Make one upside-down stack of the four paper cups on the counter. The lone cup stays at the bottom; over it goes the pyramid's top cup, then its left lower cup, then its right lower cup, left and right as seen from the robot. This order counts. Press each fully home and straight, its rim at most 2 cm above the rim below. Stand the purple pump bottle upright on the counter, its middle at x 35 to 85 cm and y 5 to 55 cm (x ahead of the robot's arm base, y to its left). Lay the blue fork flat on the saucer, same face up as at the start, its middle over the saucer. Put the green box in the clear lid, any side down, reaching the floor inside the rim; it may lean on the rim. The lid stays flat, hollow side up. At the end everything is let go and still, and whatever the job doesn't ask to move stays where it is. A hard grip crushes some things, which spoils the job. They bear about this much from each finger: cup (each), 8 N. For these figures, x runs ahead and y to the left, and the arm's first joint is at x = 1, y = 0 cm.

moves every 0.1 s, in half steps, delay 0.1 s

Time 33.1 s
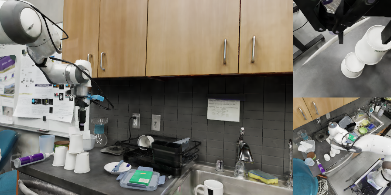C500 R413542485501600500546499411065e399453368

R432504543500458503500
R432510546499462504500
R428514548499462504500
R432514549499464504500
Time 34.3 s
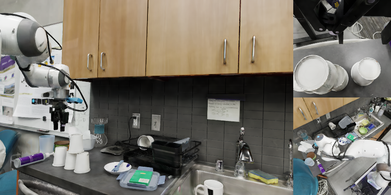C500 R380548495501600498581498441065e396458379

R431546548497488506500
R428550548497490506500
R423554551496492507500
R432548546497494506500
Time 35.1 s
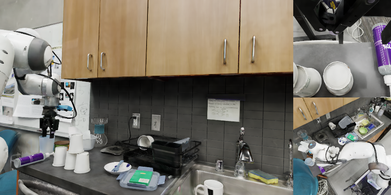C500 R364559501499600494586498450065e394465391

R457530534
R463526531499502504500
R466524528
R468524528
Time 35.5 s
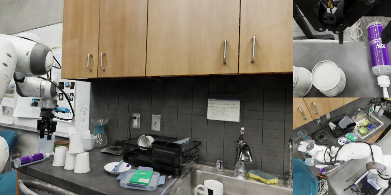C500 R360561503498600494587499450065e393468394

R470524527499502504500
R470526524
R474522522
R478520521
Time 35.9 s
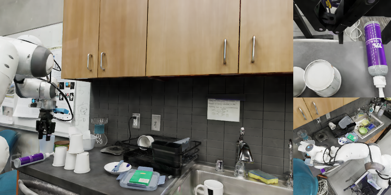C500 R358562504498600494587499451065e392469395

R481516520
R482514519
R484514518
R486514515
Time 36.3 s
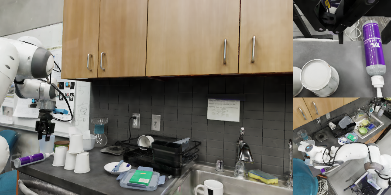C500 R357563505497600494587500450065e392470396

R492512512
R496506507
hold
R503496500
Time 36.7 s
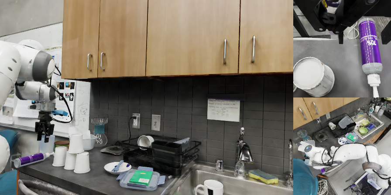C500 R355565506496600494586500450065e392472398

R503496497
R503496494
R503498494
R503498494
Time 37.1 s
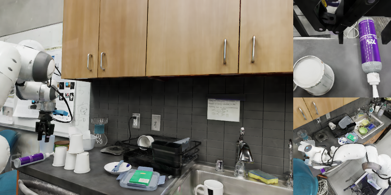C500 R355565507496600494586500449065e391472399

R503498494
R501498496
R500498494
R500498494
R489504498500498500500
R480512501499496501500
R475516504
R473520508
R476522511
R478524515499498501500
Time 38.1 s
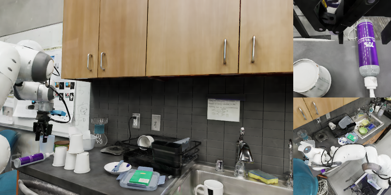C500 R352566506497600493587500451065e390472399

R479522519
R480522522
R481520523499500501500
R488518522
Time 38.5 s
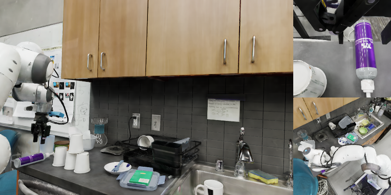C500 R349568506496600492588500452065e390474400

R492514520
R496512519
R498510517
R496508516
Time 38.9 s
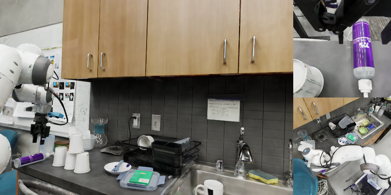C500 R349568507496600492588500452065e389475401

R498508514
R498508514
R499508510
R499504507
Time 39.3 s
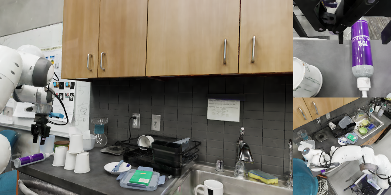C500 R349569508496600492588500452065e389476402

hold
hold
R500496497
R498498496
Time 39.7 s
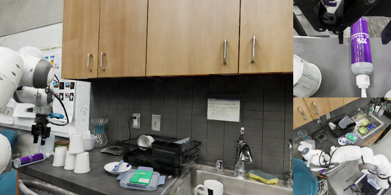C500 R348569509496600492588500452065e389477403

R500498494
R500498494
R501500496
R501500496
R501500496
R501500496
R492524500
R482548508500498500500
R480570506
R481584509
R485566510
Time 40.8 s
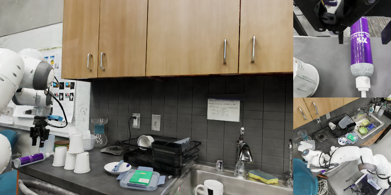C500 R347576508497599490588498453065e389479405

R489560509
R492550509
R493546507
R495534509
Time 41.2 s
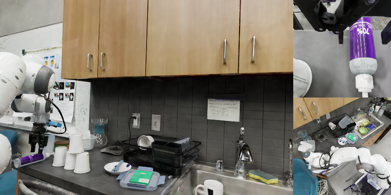C500 R346584508496599490588498453065e389482407

R495532509
R496530510
R496530510
R497530509
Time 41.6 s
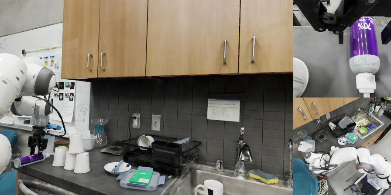C500 R345587507496599490588499453065e389483408

R497530509
R497530509
R497528509
R499522510
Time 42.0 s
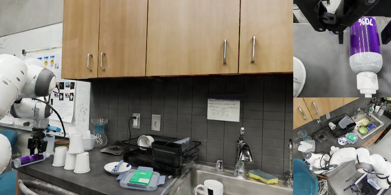C500 R345590507496599490588499453065e389483408

R499516510
R499512510
R499510510
R499510510
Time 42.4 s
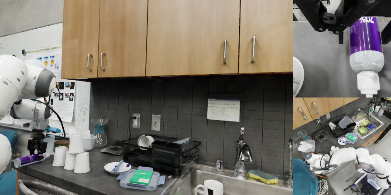C500 R345591507496599490588499453065e389484409

R500510508
R502508507
R502504504
hold
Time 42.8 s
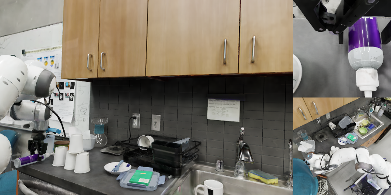C500 R345592508496600492588500452065e388484409

hold
hold
hold
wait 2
R500498500500500500460
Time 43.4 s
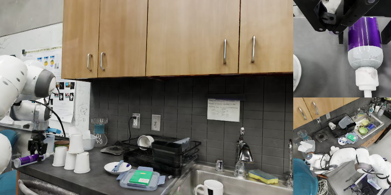C500 R345592508496600492588500453065e388484409

R500498500500500500460
R500498500500500500460
R500498500500500500460
R500498500500500500460
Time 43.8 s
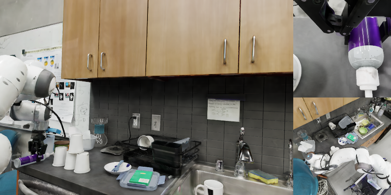C500 R345592508496600492588500453047e388484409

R500498500500500500460
R500498500500500500460
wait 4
R508466497510500495490
R517434497518500489490
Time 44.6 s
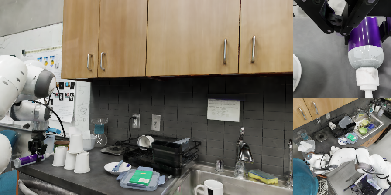C500 R345592509496600493588500453047e388483408

R520416494532500483490
R519408488540500477490
R516416482544500473490
R512430478546500472490
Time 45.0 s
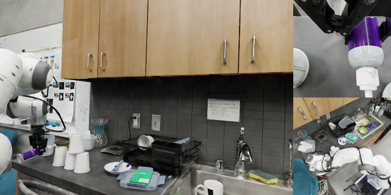C500 R347581512505599511588501453047e387476402

R511442480547500473490
R511450483547500473490
R511452485547500476490
R509450487547500476490
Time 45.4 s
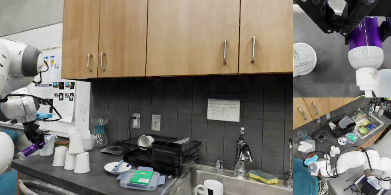C500 R347573513520592535588499453047e383468393

R507448490546500477490
R505448491547500479490
R504452493547500479490
R505456494547500479490
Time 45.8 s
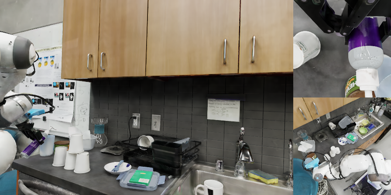C500 R347566514531577556588499453047e379465387

R505470494547500479490
R508478494547500476490
R510488493547502476490
R508492494547502476490
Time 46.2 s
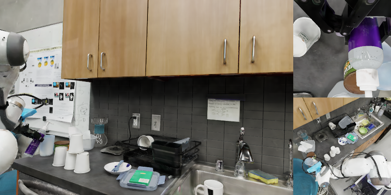C500 R348564514539557573588499453047e376464385

R506498497547502476490
R503504503549500474490
R503510506549500474490
R502514507549500474490
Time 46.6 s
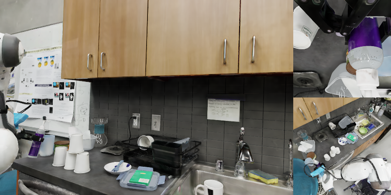C500 R349563514545532583588499453047e371466386

R499518507540500480490
R499518507533500485490
R497512509524498489490
R497508509515498492490
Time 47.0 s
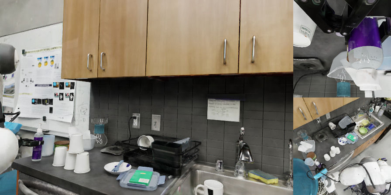C500 R349567514547514587588499453047e365471389

R497508509510500495490
R497508509507500498490
R496506510
R496504510
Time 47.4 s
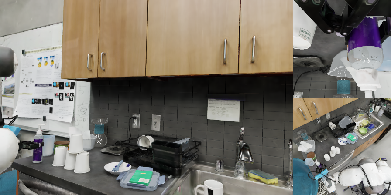C500 R349569513547511587588500453047e364473390

R496500510
R496498510
R495498509
R495498509
R496500507
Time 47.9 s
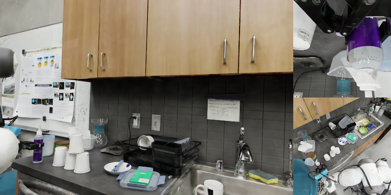C500 R349569514547510588588500453047e363473391

R496500504
hold
hold
hold
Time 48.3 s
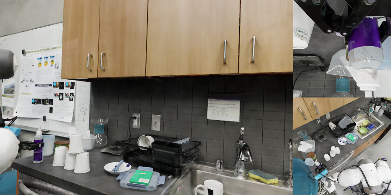C500 R349569515547509588588500453047e363474391

hold
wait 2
R501500499500500500533
R501500499500500500533
R501500499500500500533
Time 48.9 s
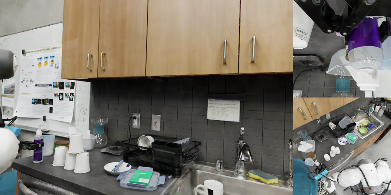C500 R349568515547508588588500453055e363474391

R500504497497500500525
R501506496497500500515
R501506496497500500506
R501506496
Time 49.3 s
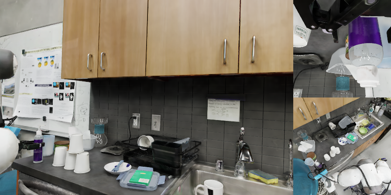C500 R349568515547508588588500453080e363474391

R501506496
R501506496
R503506497
R503506497
R503504497
hold
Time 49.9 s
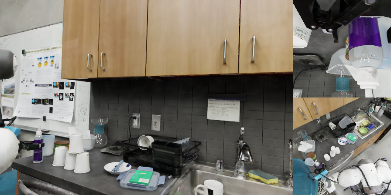C500 R349569515547508588588500453080e363474391

R489488476
R476476453
R470468439
R474444416497508509500
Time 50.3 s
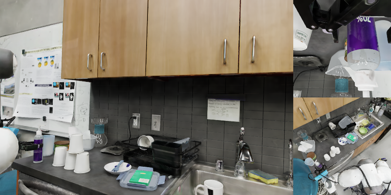C500 R346569512546510588589500454080e363472389

R482426399495516514500
R505420404492524523500
R524418416491530530500
R543424431490532534500
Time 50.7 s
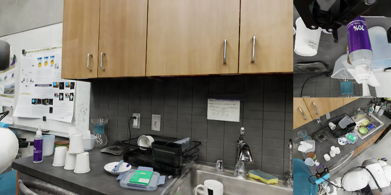C500 R343561499553518583583509445080e366465381

R552432439488534536500
R550442443486532539500
R548446446486532542500
R549452450486532542500
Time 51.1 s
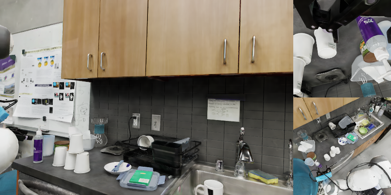C500 R349551492562533571569521431080e373459373

R549454453486532542500
R551462460486532542500
R554468466484532543500
R558474473484532543500
